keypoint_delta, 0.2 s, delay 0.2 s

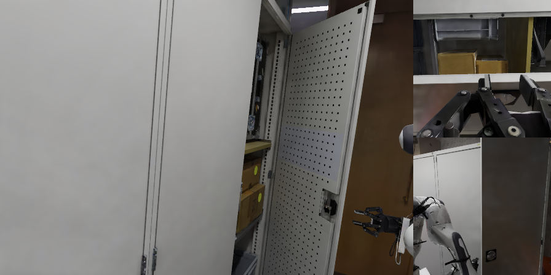R 713 421 1119, -93 -1 37, 2 -100 2, 42. Camera 658, 1 11 99, 100 -9 0

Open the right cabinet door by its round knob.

R404494485524507543521498541
